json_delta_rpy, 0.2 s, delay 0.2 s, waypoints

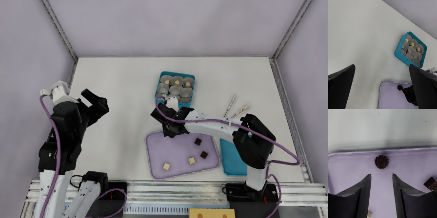R 249 16 68, 48 9 -87, 17 -99 0, 34. L 231 290 311, 92 10 -37, 27 -85 46, 86. Camera -160 18 965, 50 3 -86, 2 -100 -3

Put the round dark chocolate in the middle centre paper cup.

{"right": {"position": {"x": 5.7, "y": 0.2, "z": -25.9}, "rotation": {"roll": 0.1, "pitch": -0.7, "yaw": 0.2}, "grip": 0.65}, "left": {"position": {"x": 0.0, "y": 0.0, "z": 0.2}}}
